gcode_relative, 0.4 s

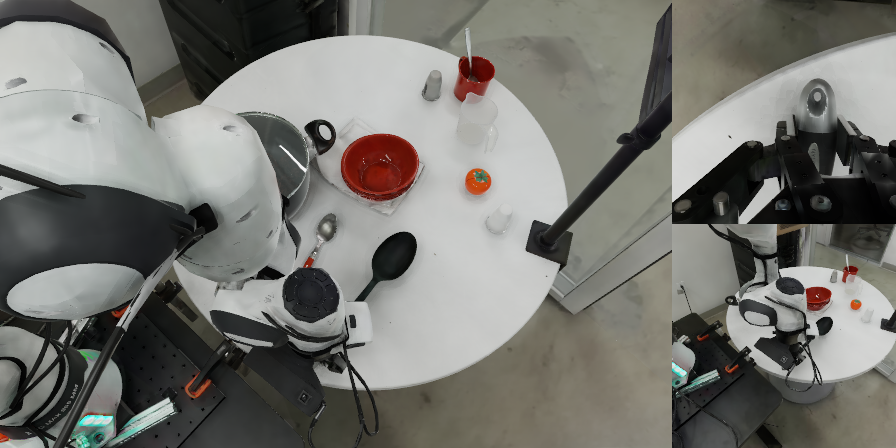R 307 -225 40, -2 0 -100, -6 100 0, 31. Camera 189 -379 956, 34 30 -89, 65 -76 0

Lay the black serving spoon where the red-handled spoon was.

G91 G1 X0.0 Y-0.2 Z-8.9 A0.0 B0.0 C0.0 S0.2
